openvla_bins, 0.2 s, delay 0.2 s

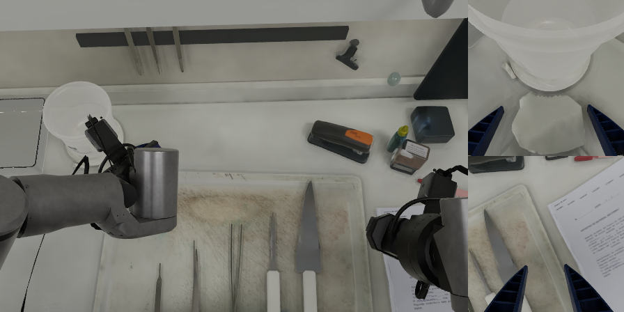R 251 138 755, 1 9 100, 91 42 -5, 43. L -236 23 929, -44 -11 89, 73 -62 28, 101. Camera 881, 0 -41 -91

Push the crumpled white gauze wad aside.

128 128 128 128 128 128 110 116 137 124 128 128 128 255
